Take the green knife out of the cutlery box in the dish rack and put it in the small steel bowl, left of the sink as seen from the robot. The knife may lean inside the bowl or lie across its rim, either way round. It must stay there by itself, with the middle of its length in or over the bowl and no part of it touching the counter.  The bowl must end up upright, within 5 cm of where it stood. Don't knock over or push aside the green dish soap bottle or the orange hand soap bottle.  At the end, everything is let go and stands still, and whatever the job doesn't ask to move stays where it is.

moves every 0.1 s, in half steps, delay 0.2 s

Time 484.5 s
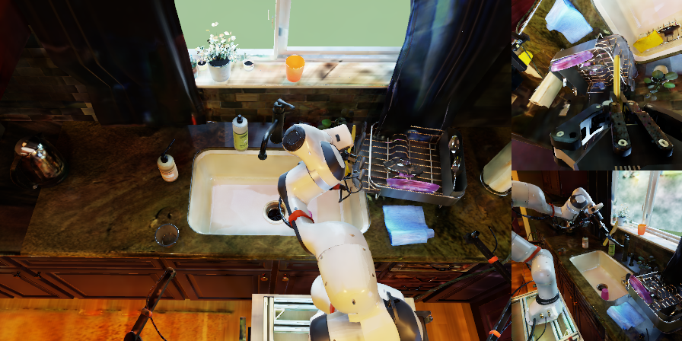C559 R571764414554577533425527560007e558707274

R323524492474494527494
R322526490474494527494
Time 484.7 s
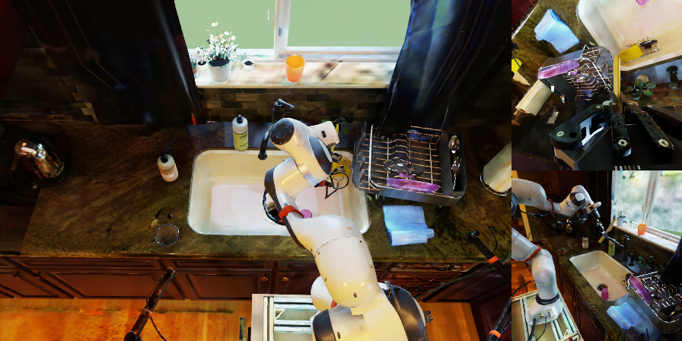C559 R557765414547583531421524556006e559705278

R323530485474494527494
R322534483474492527494
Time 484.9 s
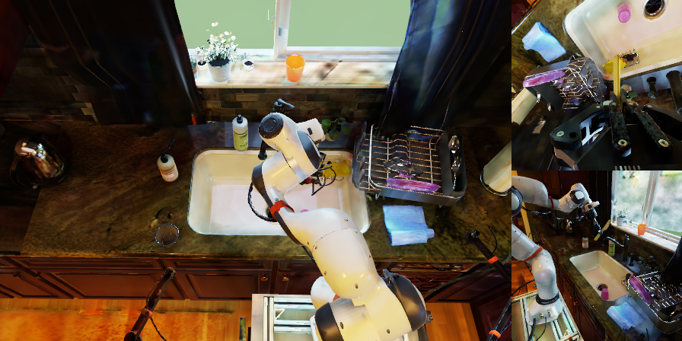C559 R544767414539588528416520551006e560704283

R323538478473492528494
R326542474472492526494
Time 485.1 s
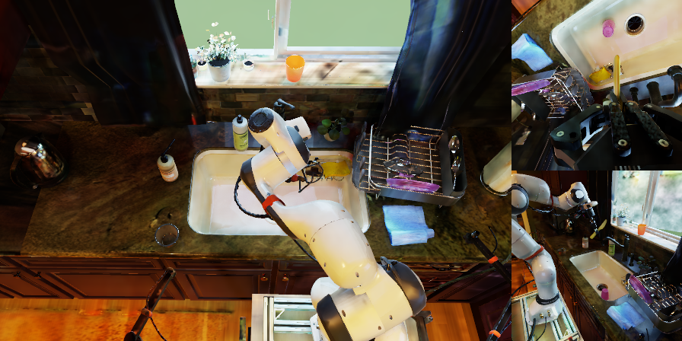C559 R530769414530592525413516546006e561702289

R327548468472492526494
R328554466472492526494
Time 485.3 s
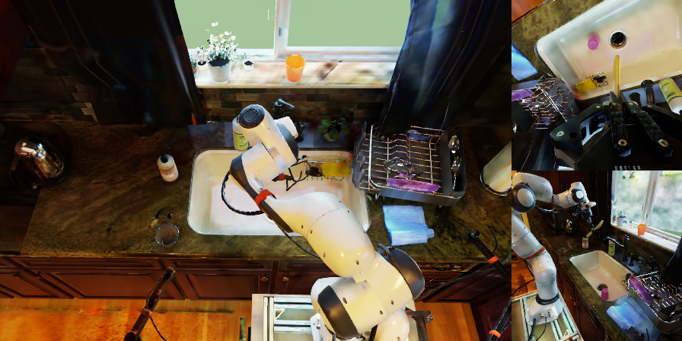C559 R517772413521595521410511541006e561701294

R327560464472492526494
R327564464474490527494
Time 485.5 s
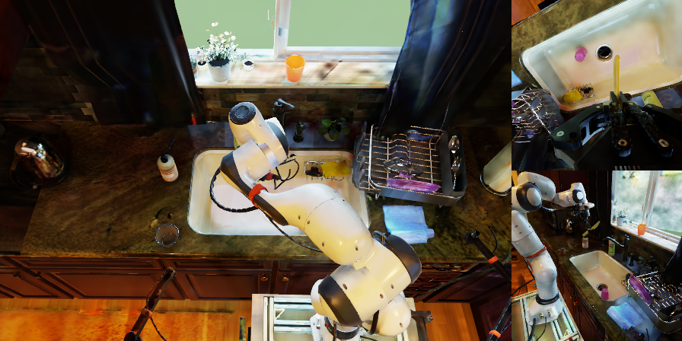C559 R504776411513598516407506537006e561700301

R326570462474490527494
R328574459474490527494
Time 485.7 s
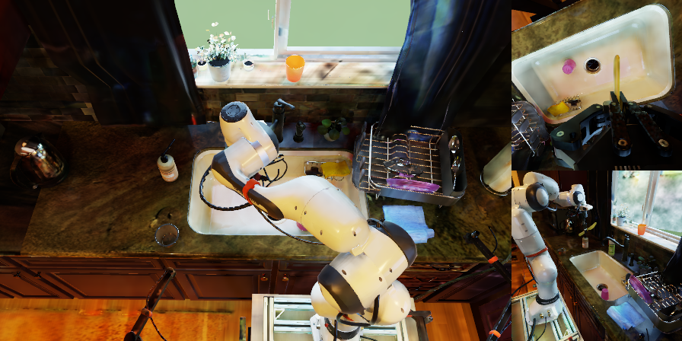C559 R491780409505599510406501533006e561700308

R331580455474490527494
R333584451475490529494
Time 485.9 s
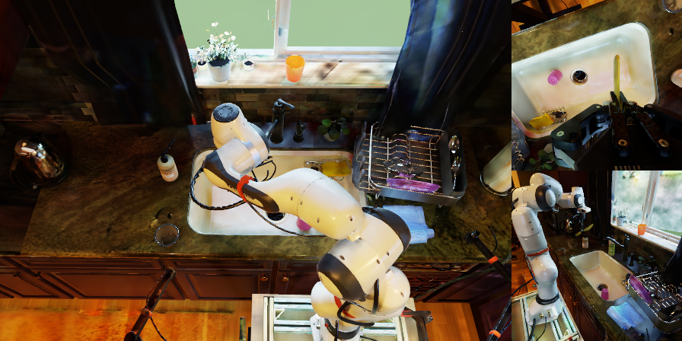C559 R479785407497600505404495529006e560701315

R334588448474490527494
R336588444474488527494
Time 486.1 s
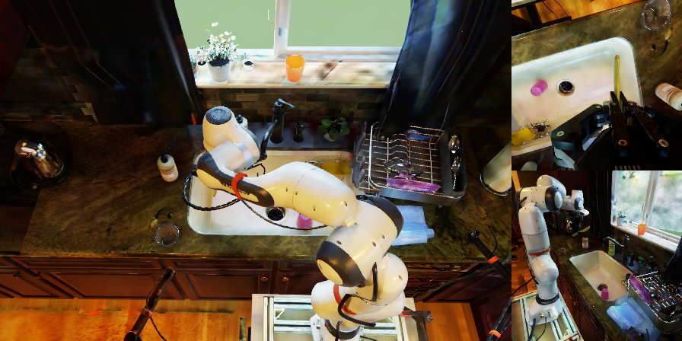C559 R467791405488599500404489525006e559702323

R338588443474488527494
R337586442473488528494
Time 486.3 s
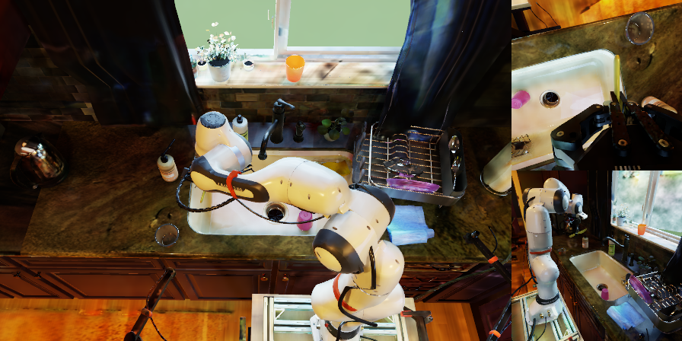C559 R455798402481598494404482522006e557705331

R349580446475488524494
R360572449477488523494
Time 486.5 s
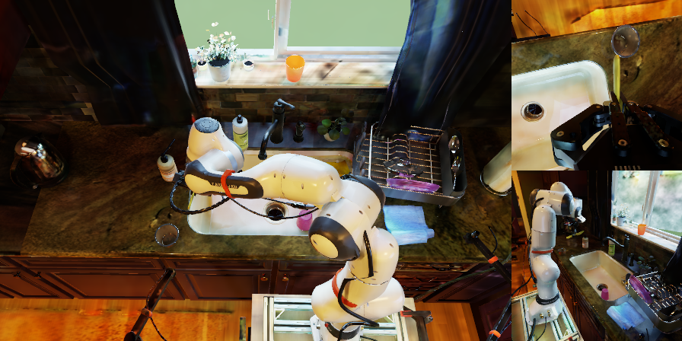C559 R444804399474596488405476520006e555709339

R383558456481490519494
R404544460483490515494
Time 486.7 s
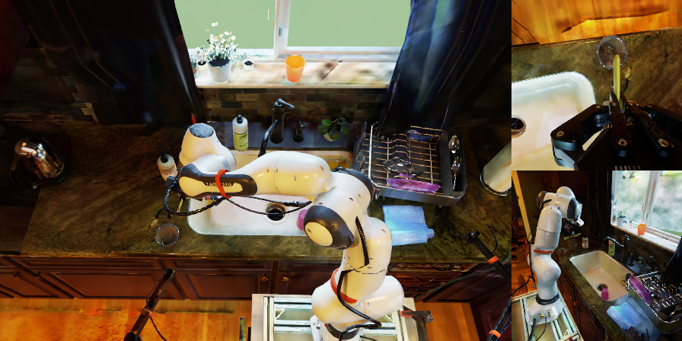C559 R434810396468593483406471518006e552713347

R437524468489492509494
R461508474493496504494
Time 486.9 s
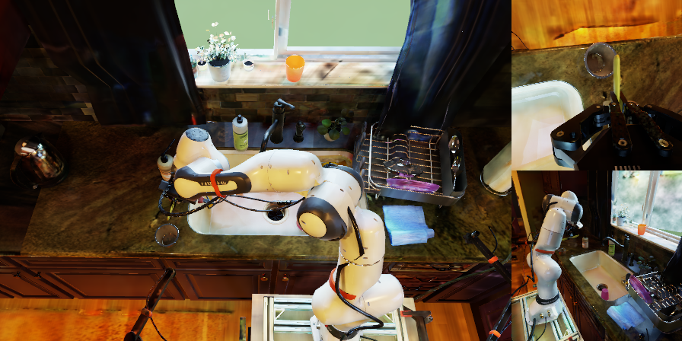C559 R426815394464591478407467518006e549718352

R477498477
R486492476
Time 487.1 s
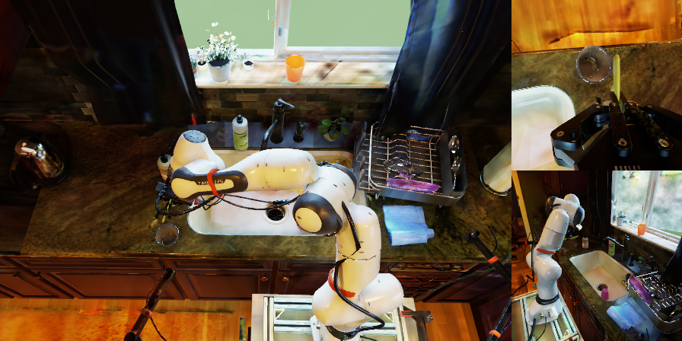C559 R423817394462589476408465517006e548720355

R489492474
R491494473
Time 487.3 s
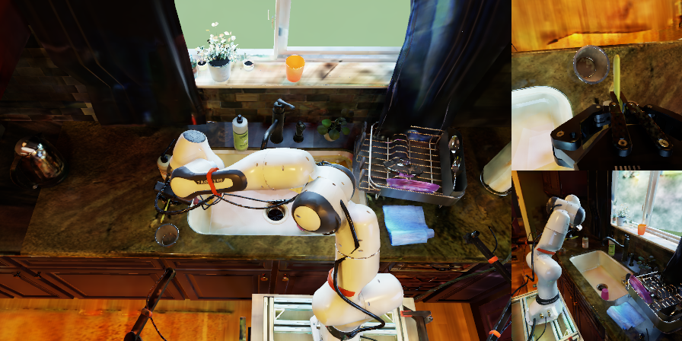C559 R423817394461589476408464517006e547721355

R495498475
R499500482
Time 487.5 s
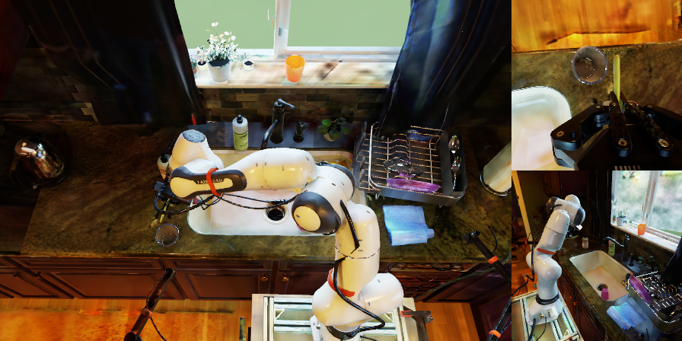C559 R422816393461589476408464516006e547721355

R504500491
R507500496
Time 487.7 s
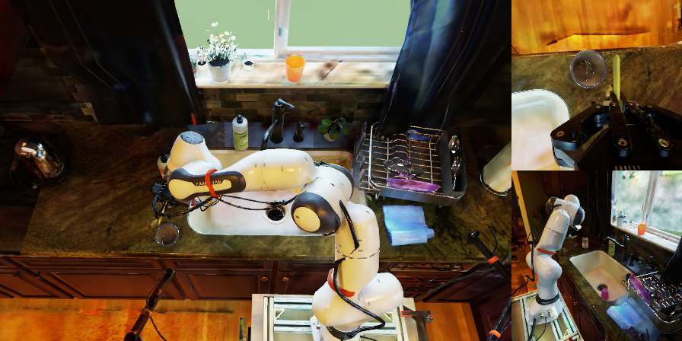C559 R421816391461589475408464516006e547721355

R509500499
R507500500
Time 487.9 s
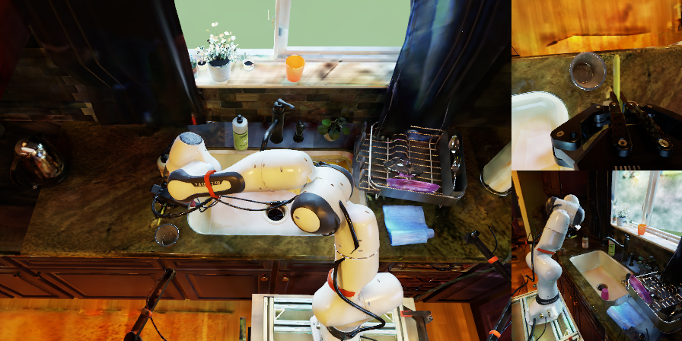C559 R420816391461589475408465517006e546721355

R505498501
R507498503
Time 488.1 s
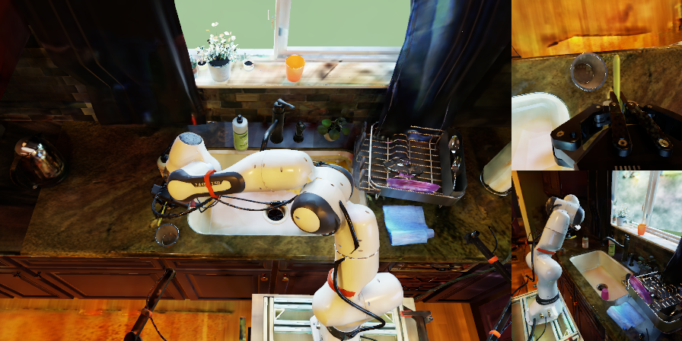C559 R421816391462589475408465517006e546721355

R505498504
R504498502
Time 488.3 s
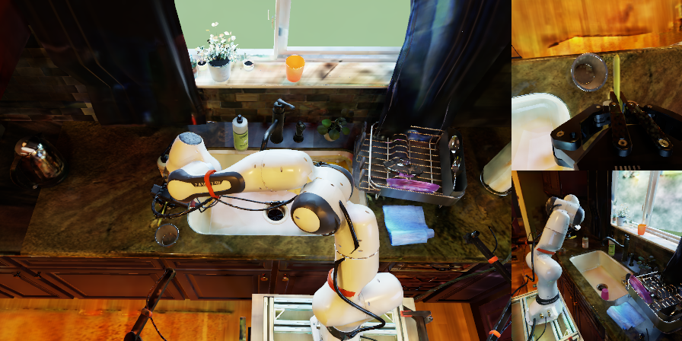C559 R421816390462589475408465517006e546721355

R504500502
hold
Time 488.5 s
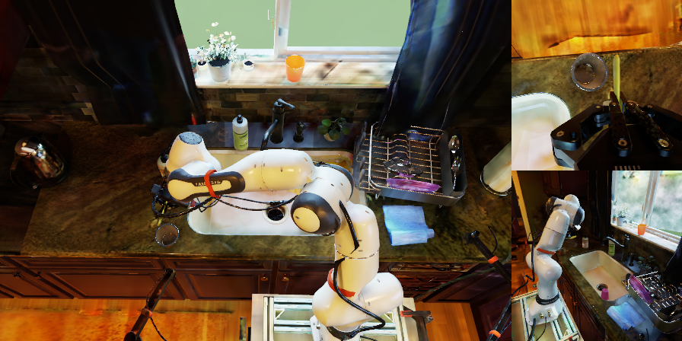C559 R421816391462589475408466517006e546721355

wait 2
R499520482
R492540463
R484566442
R477584430
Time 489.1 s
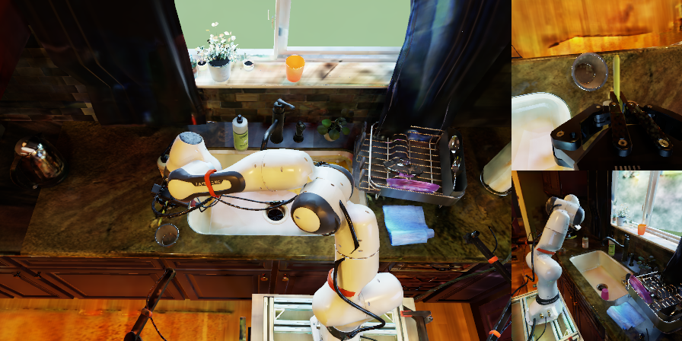C559 R421817389463589474407466517006e546721354

R474594437
R475600447
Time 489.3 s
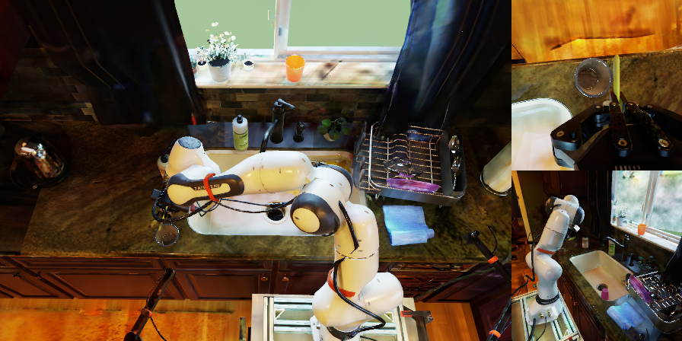C559 R421821384464589473407467516006e545721354

R479594468
R483588483
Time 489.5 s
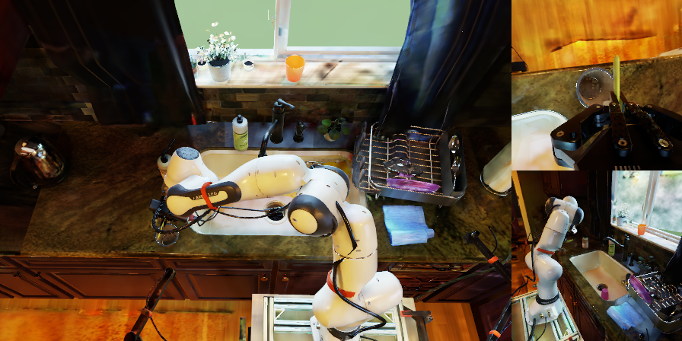C559 R419828379464589473407467516006e543722354

R485572495
R486560499
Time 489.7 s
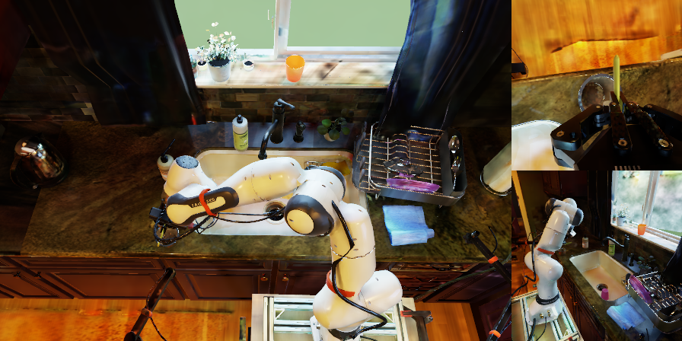C559 R419834377464589473407468516006e541724355

R487546501
R487536501
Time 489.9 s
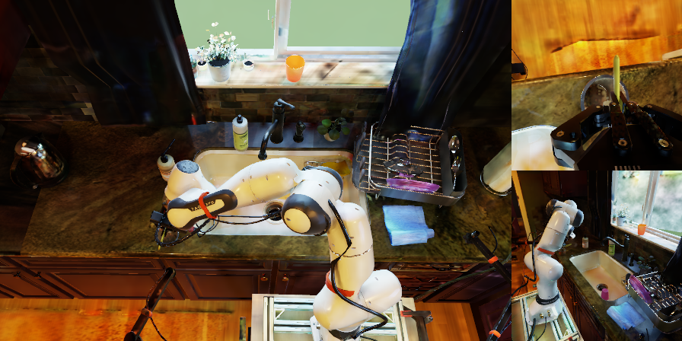C559 R419838376464589473407468517006e540726356

R487526501
R487520501
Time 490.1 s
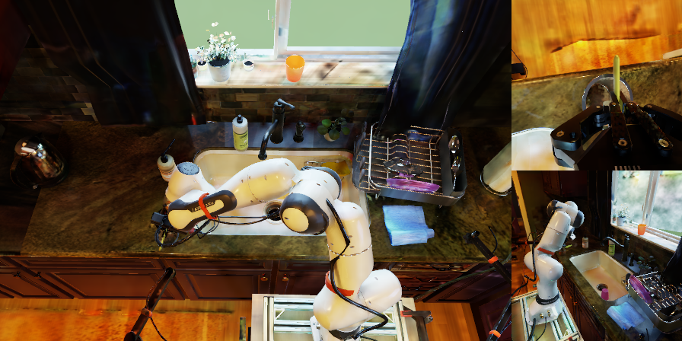C559 R419840376464589473407468517006e540727357

R487518501
R487516501
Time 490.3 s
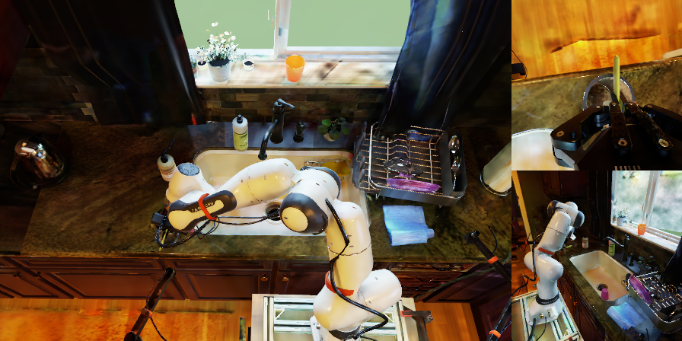C559 R419840377464589473407468517006e540727357

R490516499
R493512497
